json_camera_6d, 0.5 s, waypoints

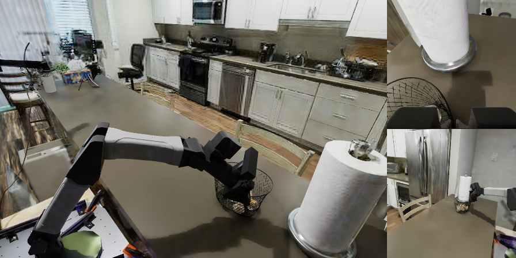R 163 224 618, 79 60 14, -32 58 -75, 7. Camera 578, 3 -88 -48
{"arm": {"position": [0.163, 0.224, 0.618], "rotation": [0.531, -0.546, -0.648, -0.317, 0.581, -0.750], "gripper": 0.007}}

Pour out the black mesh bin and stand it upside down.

{"arm": {"position": [0.150, 0.127, 0.659], "rotation": [0.552, -0.695, -0.461, -0.169, 0.448, -0.878], "gripper": 0.000}}
